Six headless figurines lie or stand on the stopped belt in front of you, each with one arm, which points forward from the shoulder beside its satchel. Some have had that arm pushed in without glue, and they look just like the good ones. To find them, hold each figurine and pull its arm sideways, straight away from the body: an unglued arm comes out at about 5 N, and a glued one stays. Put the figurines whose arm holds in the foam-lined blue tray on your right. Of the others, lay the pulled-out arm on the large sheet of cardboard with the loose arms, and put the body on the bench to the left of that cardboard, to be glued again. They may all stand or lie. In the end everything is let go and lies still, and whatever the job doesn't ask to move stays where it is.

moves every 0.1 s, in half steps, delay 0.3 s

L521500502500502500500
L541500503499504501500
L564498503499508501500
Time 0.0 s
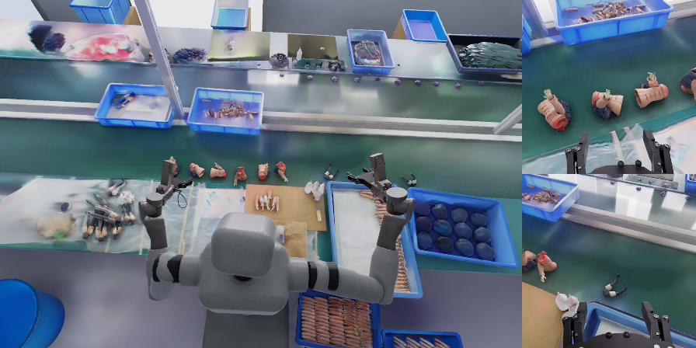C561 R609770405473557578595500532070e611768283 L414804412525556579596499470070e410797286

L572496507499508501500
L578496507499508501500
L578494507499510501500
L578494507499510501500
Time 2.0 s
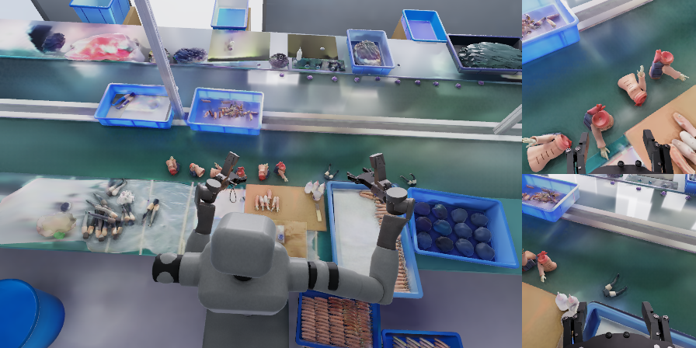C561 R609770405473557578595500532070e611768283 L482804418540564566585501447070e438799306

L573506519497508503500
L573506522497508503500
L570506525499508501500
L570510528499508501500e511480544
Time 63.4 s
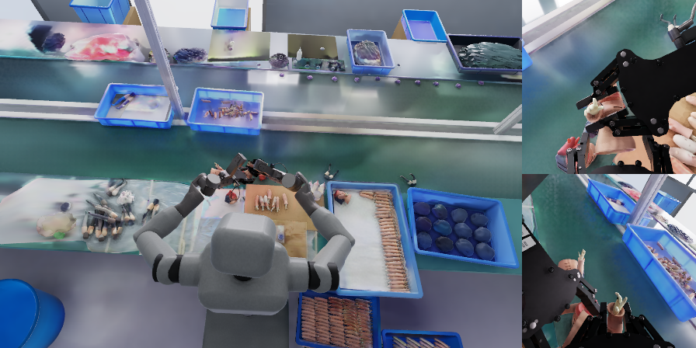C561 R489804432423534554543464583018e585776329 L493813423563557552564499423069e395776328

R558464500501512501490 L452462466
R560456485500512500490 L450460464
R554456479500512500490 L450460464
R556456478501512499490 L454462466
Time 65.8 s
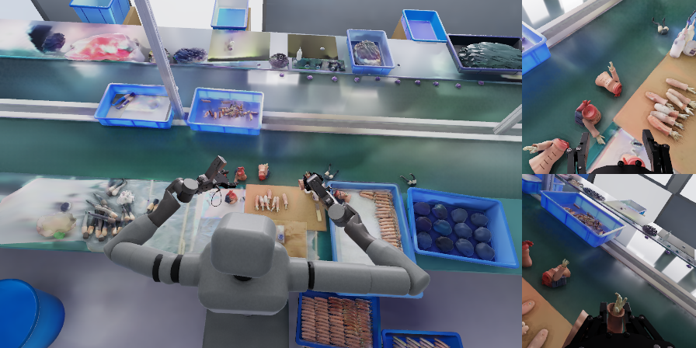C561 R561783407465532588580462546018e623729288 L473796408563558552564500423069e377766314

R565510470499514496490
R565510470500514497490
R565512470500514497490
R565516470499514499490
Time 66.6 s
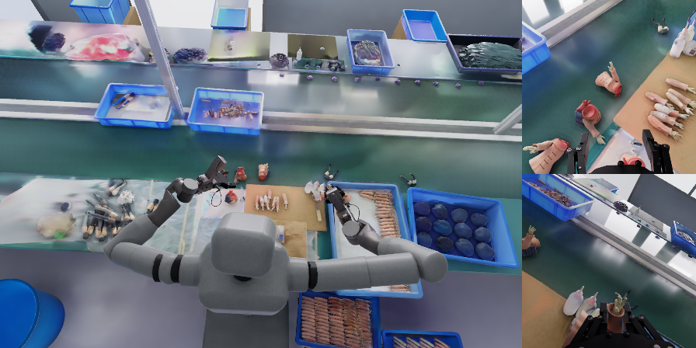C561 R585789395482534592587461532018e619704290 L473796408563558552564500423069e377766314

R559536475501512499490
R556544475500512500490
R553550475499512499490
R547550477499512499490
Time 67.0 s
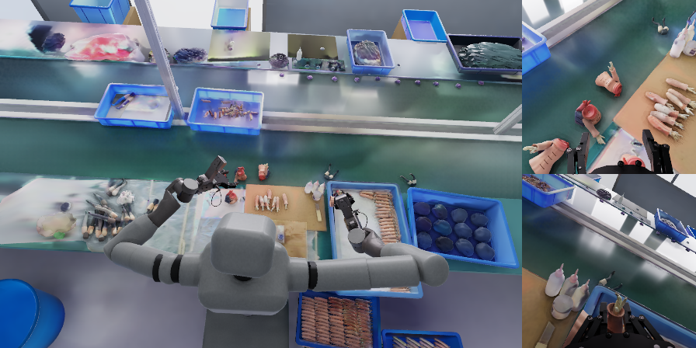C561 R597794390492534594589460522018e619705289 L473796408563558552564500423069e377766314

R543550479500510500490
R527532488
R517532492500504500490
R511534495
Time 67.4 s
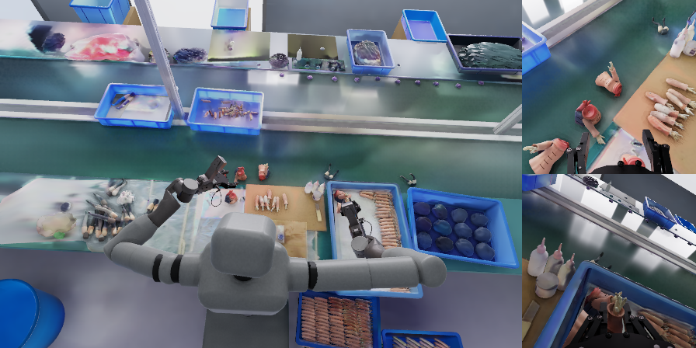C561 R608803385500534594590460515018e621711289 L473796408563558552564500423069e377766314

R511536495
R510528496499502499490
R504522499
R503518500
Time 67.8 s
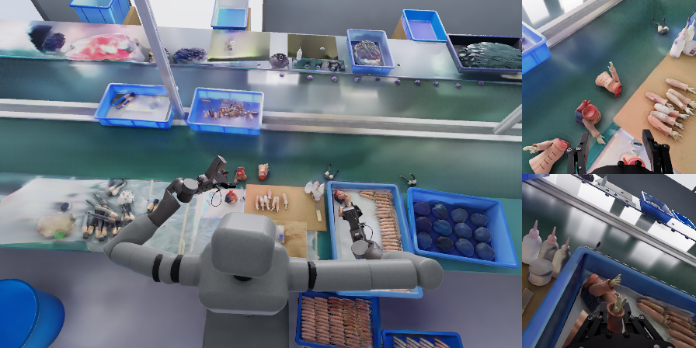C561 R611810383502533594591460513018e622717288 L473796408563558552564500423069e377766314

R501514501
R501512501
R501512501
R501512501
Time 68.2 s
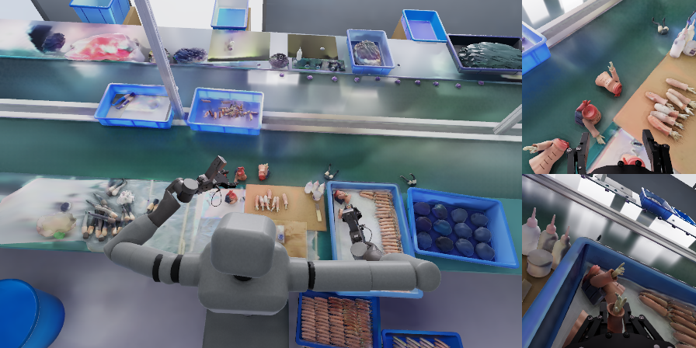C561 R612815383503534594591460512018e623721288 L473796408563558552564500423069e377766314

R501510501
R501506501
hold
hold
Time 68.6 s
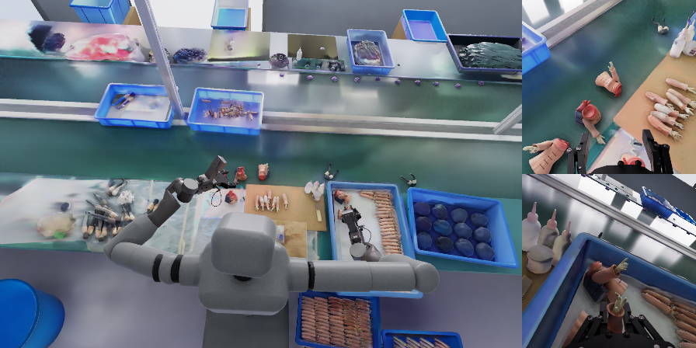C561 R612817383503534594591460512018e623724287 L473796408563558552564500423069e377766314

hold
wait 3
R500500500500500500529 L484506512501506507500
R500500500500500500529 L467512523501512516500
R500500500500500500524 L449514539501516521500
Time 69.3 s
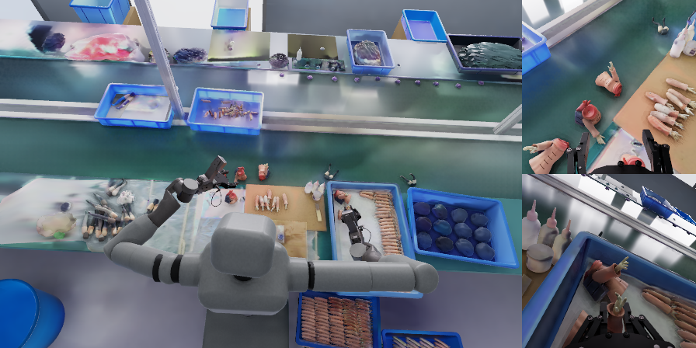C561 R612818383503534594591460512018e623725287 L473796408563558552564500423069e377765314

R500500500500500500506 L445516543499520525500
L440518548499520525500
L440520548501518524500
R499494484 L442526546501518524500
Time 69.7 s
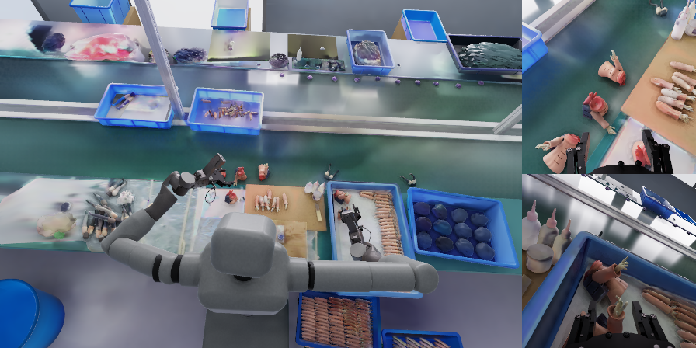C561 R612818383503534594591460512045e623725287 L467799412561565545555506417069e376761318

R498486466 L448530544501518524500
R493480449 L453536541499518523500
R488476443497500503500 L453540538498518521500
R470468462493498507500 L455542537499516520500
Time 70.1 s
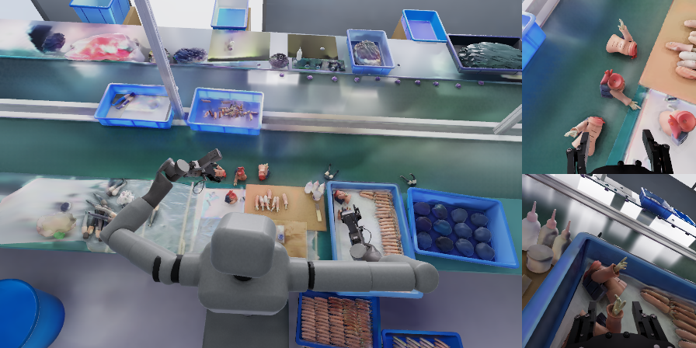C561 R612816381503533594591459512045e623723287 L455805420554576537541515410069e377755325

R457462486491496508500 L456542535499516520500
R450456508493494510500 L462540530498514518500
R448460521491494511500 L468534527499512517500
R444462528491494511500 L475526520500510511500
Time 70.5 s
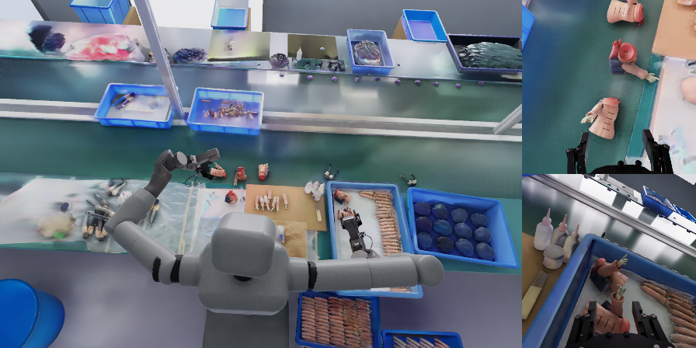C561 R608811373501536593592462513045e622713289 L445813427546583530526519405069e380752332

R442464529493494510500 L481520515500508508500
R441470531493494510500 L490510510500504506500
R440472529491494511500 L498502504
R438474531491494511500e501498477
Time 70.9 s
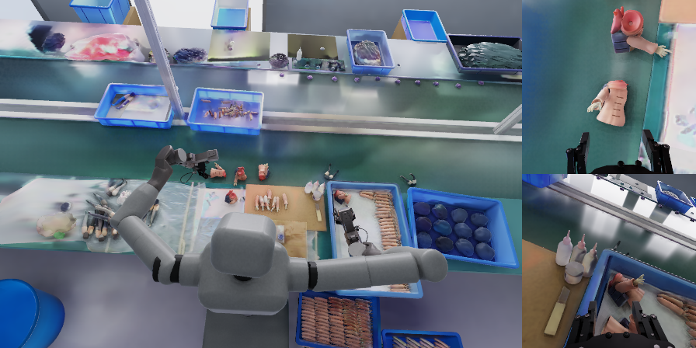C561 R598804377495543590594471519045e619704291 L439820431540588526516521404069e384752337

R438476531491494511500e505510473
R437474535494496514500
R437476535494494514500
R435480533493494512500
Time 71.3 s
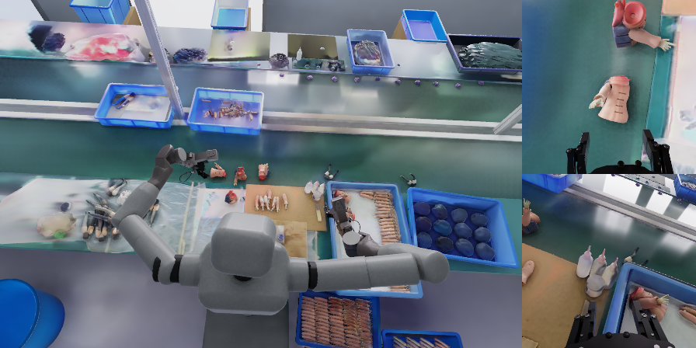C561 R586801382488550586595479525045e618701289 L438820432539589525515521403069e385751338

R440480532494494511500
R457484521497496508500
R467488517496498507500
R467492514496496507500e509536492
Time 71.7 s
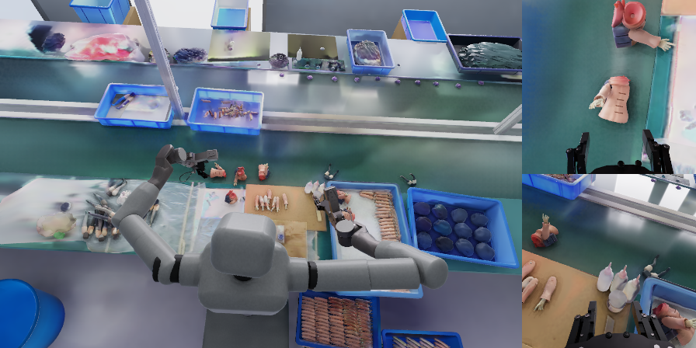C561 R574798388481554582595489529045e620706287 L438820432539589525515521403069e385751338

R466488516498496507500e509538492
R475490515497498506500
R480490513
R485492511498500504500
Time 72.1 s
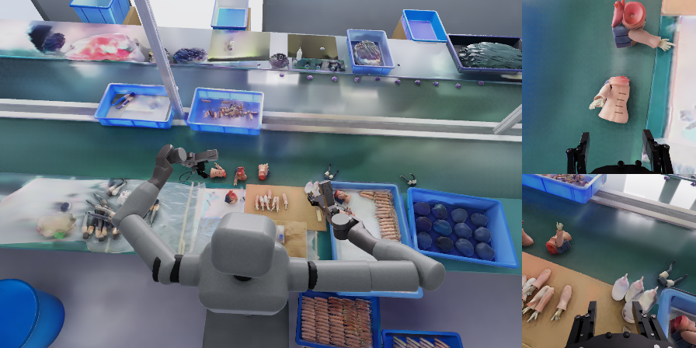C561 R567796391476556579594494532045e621712286 L438820432539589525515521403069e385751338

R486494508
R487494507500498503500
R487494507498498504500
R488496508 Le497490503
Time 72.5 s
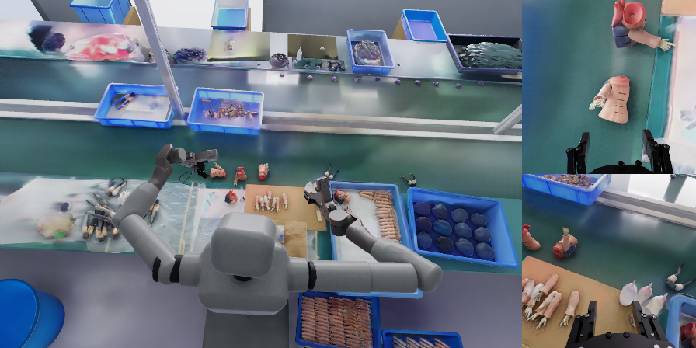C561 R563795393474557578594498533045e623717286 L438820432539589525515521403069e385751338

R493494507 Le497488503
R496496504
hold
hold
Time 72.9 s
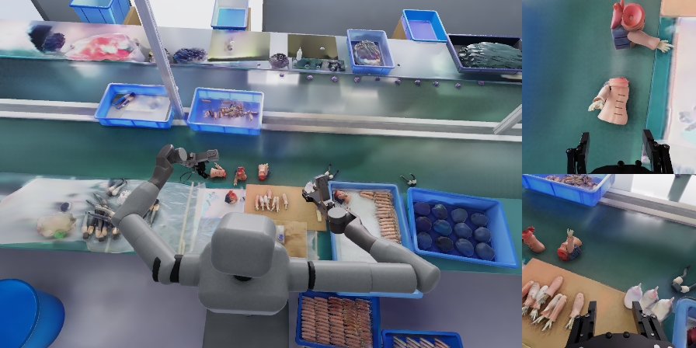C561 R561795394472557577594500534045e623720286 L439820432539589525514521403069e385751339

hold
hold
hold
hold
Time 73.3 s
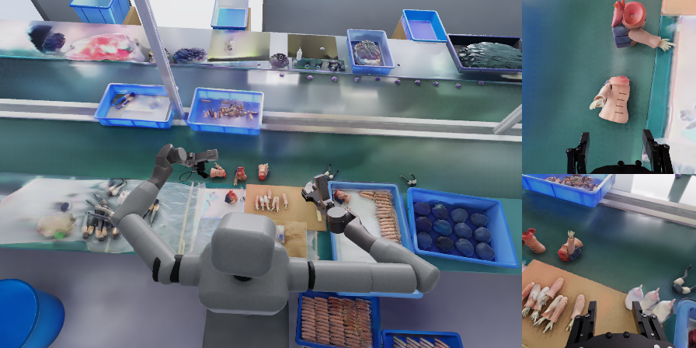C561 R560794394472557577594500534045e623721286 L438820432539589525515521403069e385750339

R490498504501494499500 L504520504
R480498508503490497500 L507540510
R470498515504486496500 L512558510
R464498517504484496500 L514562512
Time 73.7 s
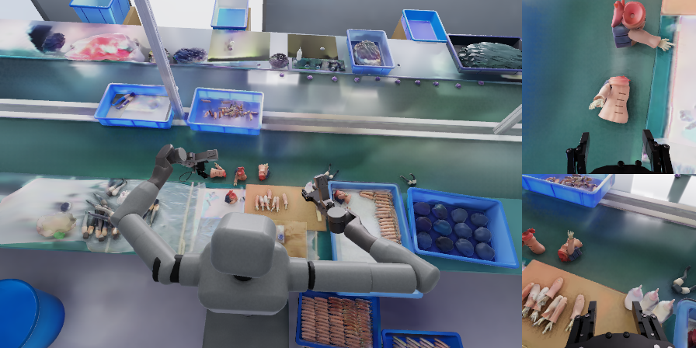C561 R560794395472557577594499535045e623722287 L438821433539589525515521403069e385750339

R460496518504482496500 L517552509
R458494520504482496500 L517544506
R458492523506482497500 L514534506
R457492524507480496500 L511528503
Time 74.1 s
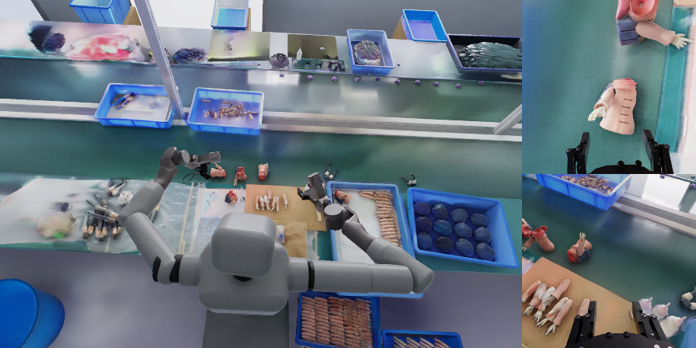C561 R554794397466557575589494545045e623731287 L440830436539588526515521403069e389754342

R458494523506482495500 L506516500500500500460
R457494521504482496500 L503508497500500500460
R455494520506480497500 L503504497499500501460
R457494521507480496500 L501502499499500501460
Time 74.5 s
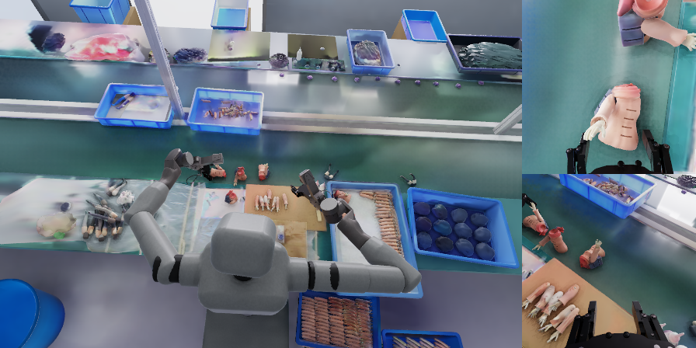C561 R546793401458556572581488557045e621744290 L442836437539588525515521403063e393756344

R458496520506480495500 L501504499500500500460
R457494521506480495500 L500504497500500500460
R457496521506482495500 L500482492
R457496521504482496500 L500462486
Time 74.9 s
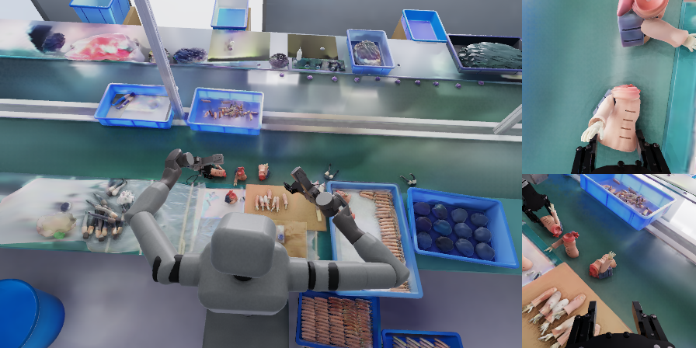C561 R536792405449555567570482569045e617754296 L443836437539589526515521403048e393756343

R457496518503480494494 L516444482506504497490
R458496520504480493494 L533436480510508493490
R457494521506480495495 L548444475513512491490
R455494520506480495500 L553452472515512489490
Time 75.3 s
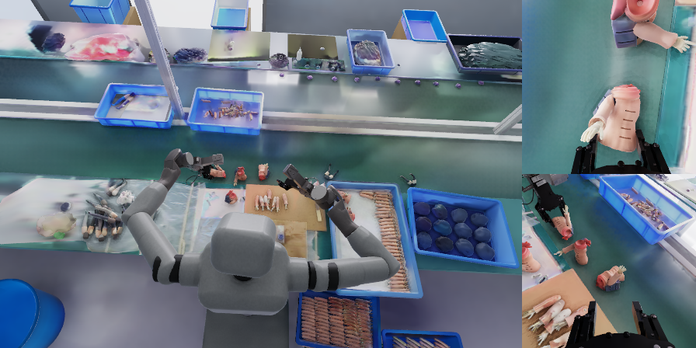C561 R529792409444555562561477576044e614759303 L443832435539589525515521403048e391755342

R457494521506480495500 L558460468515512489490e480512472
R455496520506480495500e473516542 L559462469516514491490e485514475
R458496520506480495500e470514541 L563464477517514489490
R454496518504480496500 L564464481517514489490
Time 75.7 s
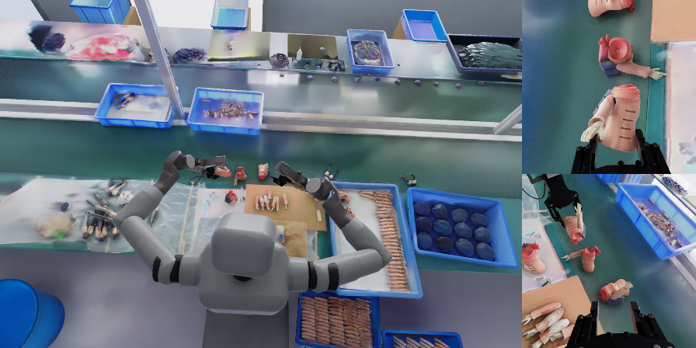C561 R521791413438555555548471583039e610762312 L452822430546584530509529405048e385754337

R458498520506482495500 L567470487517516489490
R455498520506482495500 L571472494519516488490
R457502518503482494500 L575478504517516486490
R460502518503484494500 L572484509516516488490
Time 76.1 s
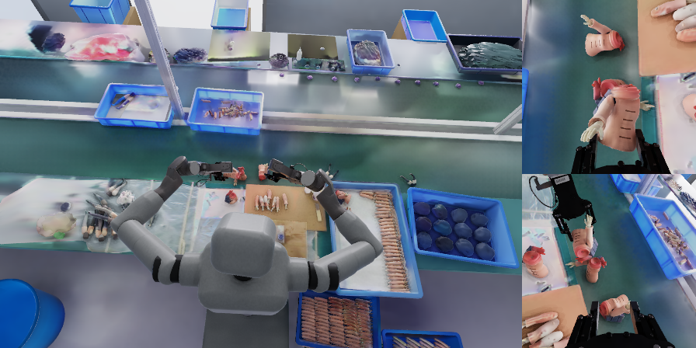C561 R512791417433556549535466587039e604763320 L465815425555576534502540408048e383756334

R476502512503490497500 L542492510512510492490
R480506508 L534496510509508495490
R483510508501496499500 L536496513509508495490
R481510506 L541494511510508493490e522520509
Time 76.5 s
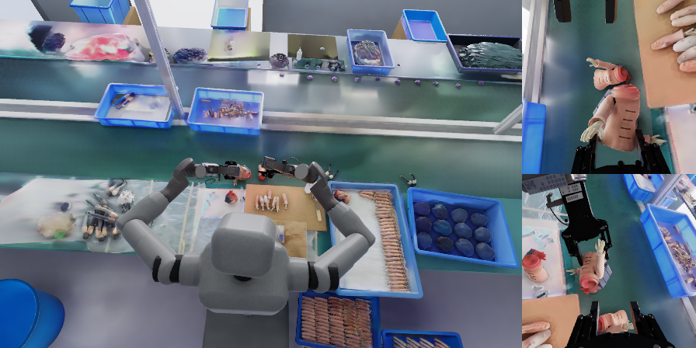C561 R505791420430557543524462590039e599763327 L478811426564567536495551414048e387759336

R486508505 L529494511509506495490e518518505
R489510502 L524494508506504495490
R490508501 L520494509504502496490
R493508501 L517494506504502496490
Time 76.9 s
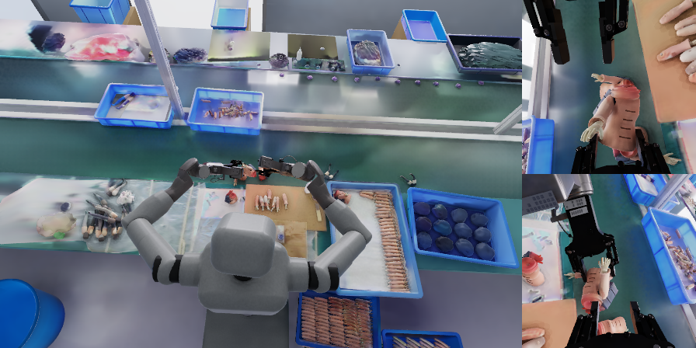C561 R502792422430557542522461590039e597764330 L485811428569563537492556418048e390761338

R493506501 L514496506504502496490
R494506503 L514496506503504497490
R493506501 L514496506503504497490
R493506501 L514494506
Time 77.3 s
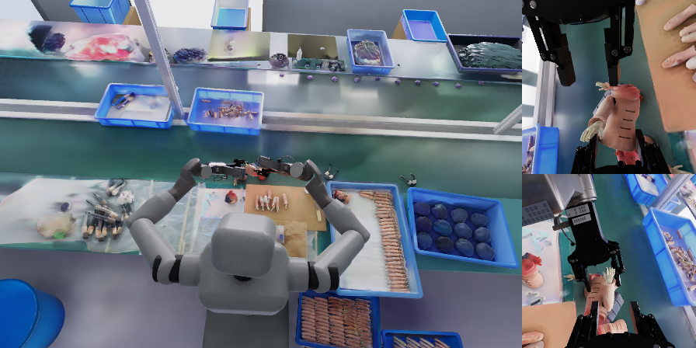C561 R500793423430557542522461590039e595764331 L489810429571560537492559420048e392763339

R494506500 L510496505
R499504499 L506496503
L500496503
L500496503
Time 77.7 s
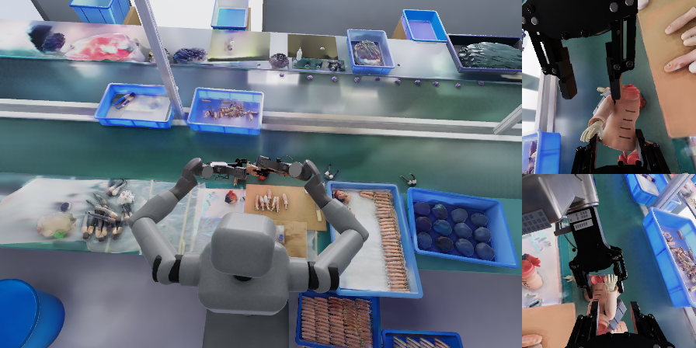C561 R499794423430557542522461590039e594765331 L491810429573559536491560420048e394763339

L500496503
L500496503
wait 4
R488510508497500500500
R477522516494502500500
R470524517493502498500
R473522517494502500500
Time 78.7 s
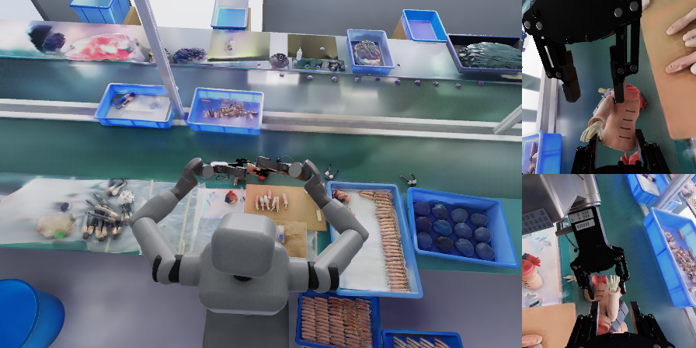C561 R499795424430558541521462590039e594765332 L491810430573558536491560421048e394763340

R478516515497502500500
R484514512497502500500
R491506508497502500461
R497500506499502499461
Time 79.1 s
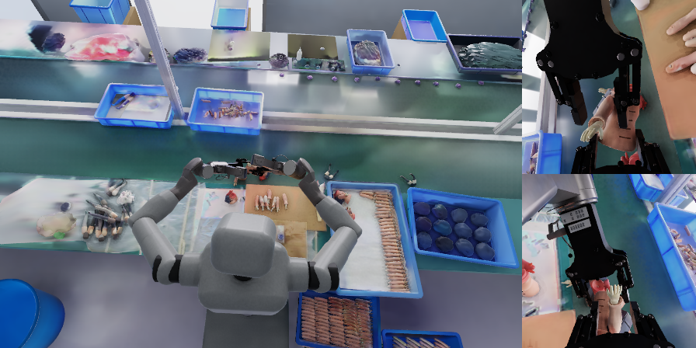C561 R494799426430559540522465591039e589766335 L491810430573558536491560421048e394763340

R499498501500500500474
R499498501500500500484
R499498501500500500484
R500498500500500500484
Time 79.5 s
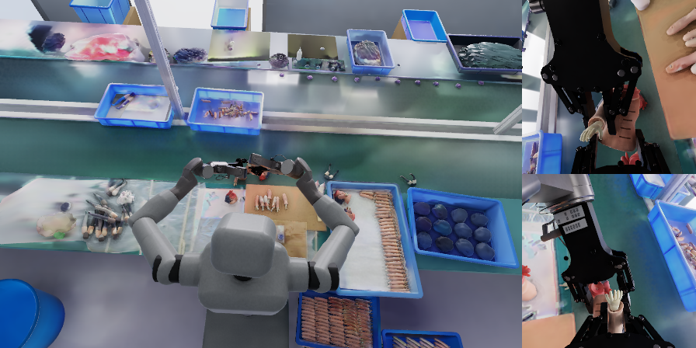C561 R492801428431560540523466591017e587766337 L491809430573558536491560421048e394763340

R503494503
R507492507
R510488510
R512486513
R515484516 L499504499
R518482519 L497504500
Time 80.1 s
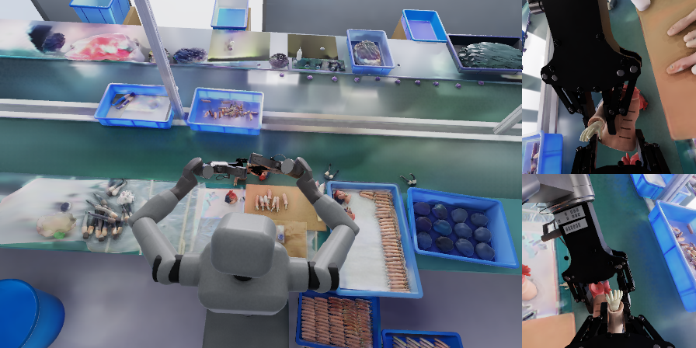C561 R493800428431560539522466591017e587766337 L492809430573558537492561421048e394763340

R515484516 L497504500
R508490509
hold
hold
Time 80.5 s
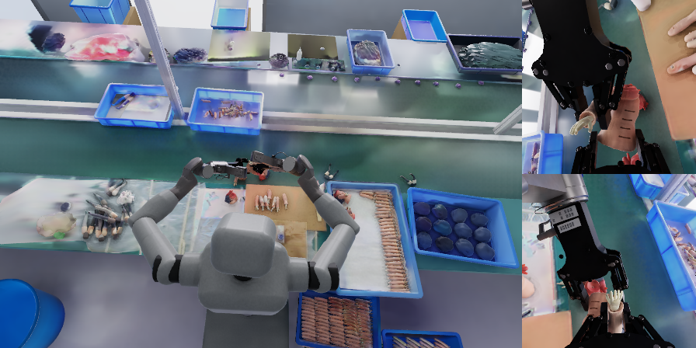C561 R494798430431560539523466591017e587765338 L491809430573558537491561421048e394763340

hold
R500474508
R498452516
R511446512499510501490
R527458499494520503490
R542492480491528503490 L486500491
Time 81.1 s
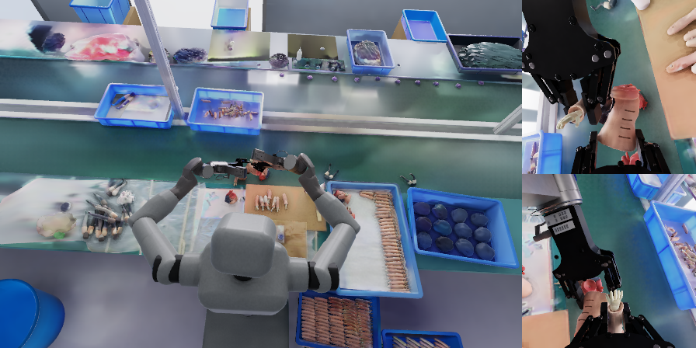C561 R495795431431560539523466591017e587764338 L491809430573558536491560421048e394763340

R549522468490532504490 L471500483
R551540458489532502490 L454498474500498500490
R551540458489532502490 L449496469499494501490
R550538456489530505490 L446494460493490504490
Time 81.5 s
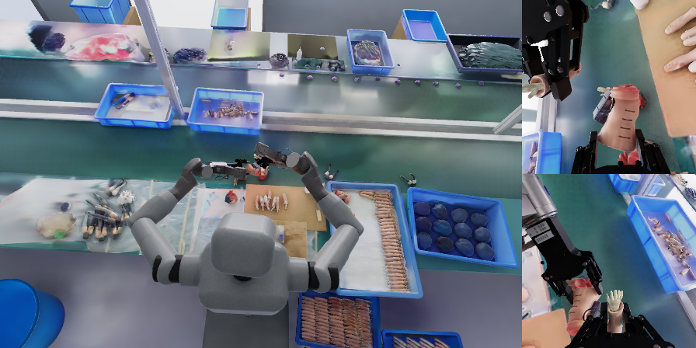C561 R501789430437561548538471588017e591764335 L489810429572559536491560421048e392763338

R550540456489530505490 L449492454490486504490
R552540456487532504490 L452490452489484505490
R550540456487532504490 L452492449487484507490
R551538458487532504490 L452490449488484508490
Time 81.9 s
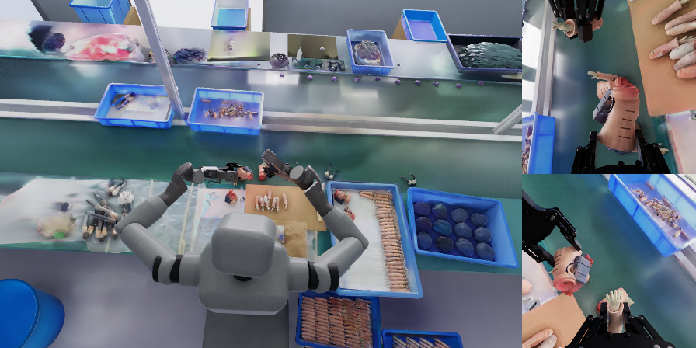C561 R514797422449564558561479576017e596772322 L477809421568562539495557418048e382760330

R548540458487532504490 L454490450488484508490
R547538456489532505490 L454490450487482507490
R545538455489532505490 L452492452487482507490
R548540458489532505490 L451496453487482509490e474480458
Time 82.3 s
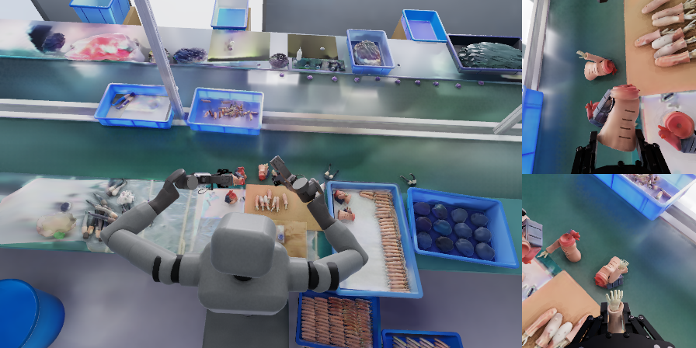C561 R524803416461568562576486563017e595779312 L468808412560569541502550413048e375755322

R545538458487532507490 L451498453487482509490e479480460
R550540456486532505490 L449504454486480508490
R547538456489532505490e490514452 L445510459486480508490
R549542459489532502490 L446520469486480508490
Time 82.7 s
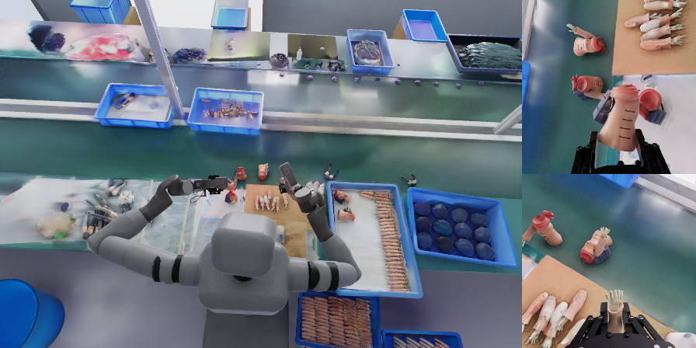C561 R534810408474571565589492544017e590787300 L458807403550576541512541410048e370750315

R547544462490530504490 L446530477486480508490
R536552466490524504490 L454544489486480508490
R531560471490520504490 L456552497487482507490
R518560484494512503490e523488481 L467560500489486505490
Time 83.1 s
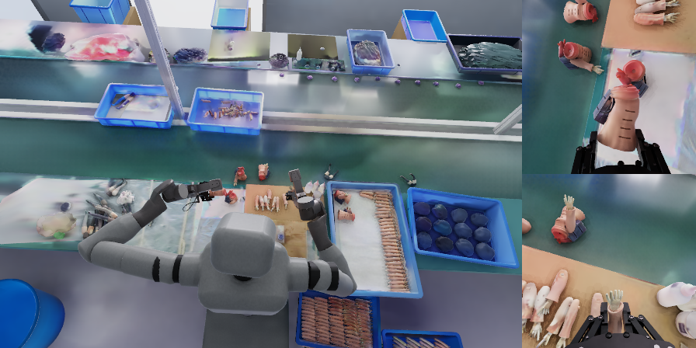C561 R545818400488576564597497523017e586791290 L447811395540583539523532408048e367746309

R506556492e543478493 L472562499491488505490
R506546492 L486556500494494503490
R502536493 L494552497
R500520497499500499517 L501540499
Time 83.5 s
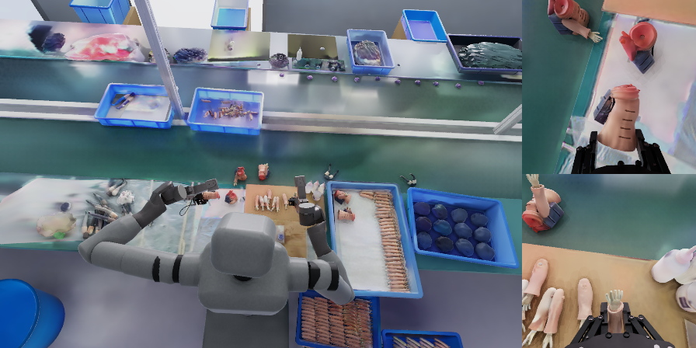C561 R549828397493578562599501511017e584792284 L438821395531588537532527409047e367747308

R500514494499500499517e520488506 L501530499
R500510494499500499514e520488506 L503516500500500500523
L503506500500500500523
L503502500500500500520
